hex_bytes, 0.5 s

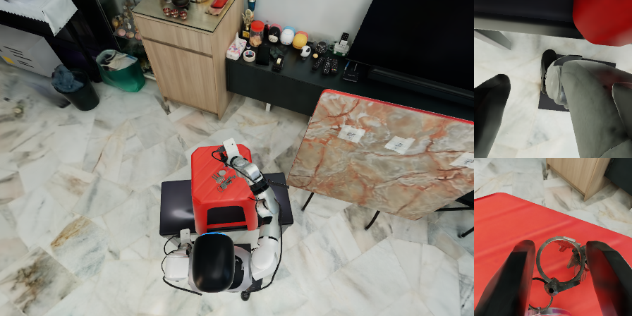R -36 966 547, -39 60 70, 88 1 48, 34. L -228 1425 261, 3 90 43, 99 -10 14, 76. Camera 1529, 1 88 48, 100 -1 0

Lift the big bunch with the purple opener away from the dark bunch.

7937A39A87FA8077F8A27800800800800800800000
